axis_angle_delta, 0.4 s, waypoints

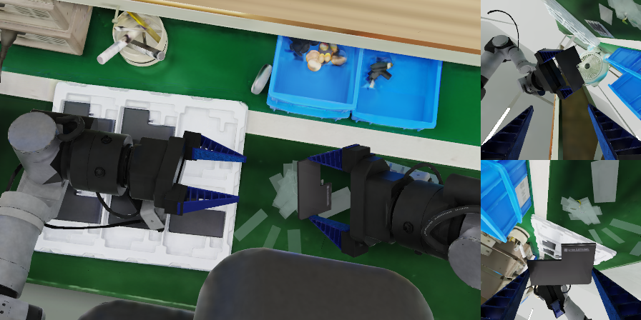R 264 -63 142, 21 67 -71, -89 -18 -43, 88. L 257 51 168, 0 -100 0, 78 0 -62, 79. Camera 137 26 1137, 15 2 -99, 16 -99 0

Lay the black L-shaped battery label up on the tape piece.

right position: 0.4 -2.7 -3.0; rotation: -0.83 0.40 -0.40 24.0; gripper: 7.6
left position: 0.0 0.0 0.0; rotation: 0.81 -0.58 -0.03 0.1; gripper: 8.0
